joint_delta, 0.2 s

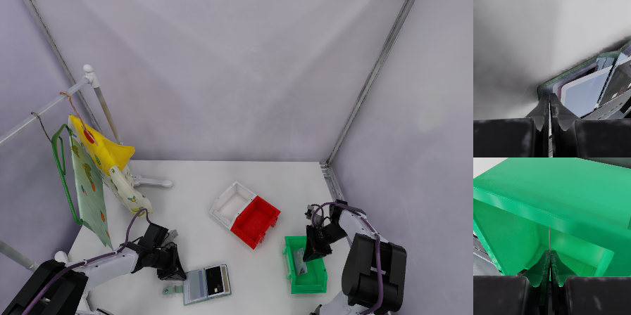R joints -19 98 60 -62 -26 -22, 225 -314 64, -1 47 -88, 0 -88 -47, 0. L joints -22 84 30 -16 27 -37, 177 129 15, 10 -54 -84, 16 -82 54, 0. Camera -59 -36 893, 68 -3 -73, -1 -100 3

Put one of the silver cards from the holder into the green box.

R501500501495501502499 L498503504490491501500
